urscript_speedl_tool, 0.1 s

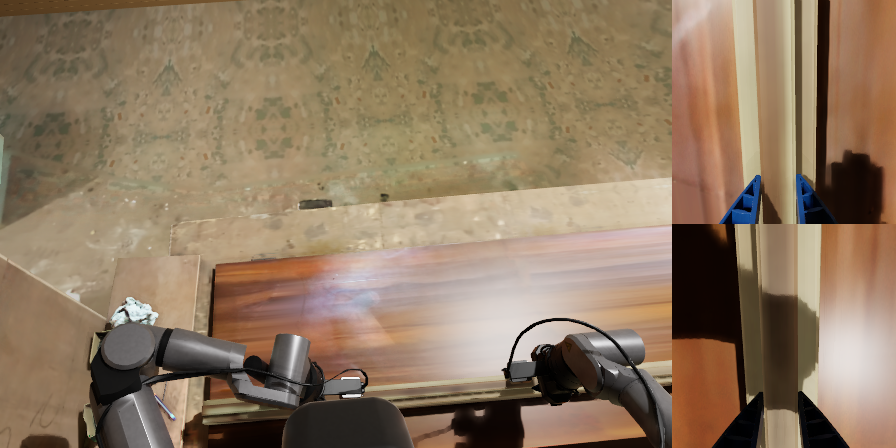R 439 1136 169, -9 99 -6, -8 5 100, 20. L -60 1133 130, 18 98 -3, 8 -5 -100, 20. Camera 1253, -1 89 45, 100 2 0

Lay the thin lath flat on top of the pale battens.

speedl(in_tool([0.001, -0.003, 0.006, 0.00, 0.00, 0.00]), a=5) # right
rq_move(255) # right
speedl(in_tool([0.000, 0.000, 0.000, 0.00, 0.00, 0.00]), a=5) # left
rq_move(255) # left
